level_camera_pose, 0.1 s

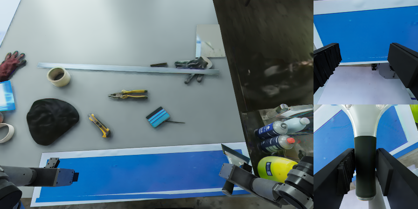R 274 639 -11, 5 99 10, 88 1 -48, 29. L -324 606 -8, 0 100 -1, 100 0 -2, 72. Camera 727, 0 92 40, 100 0 0
R569660247505599510588501452029 L419652248500600499600500498072

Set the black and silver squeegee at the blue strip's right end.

R569662245508599508577499436000
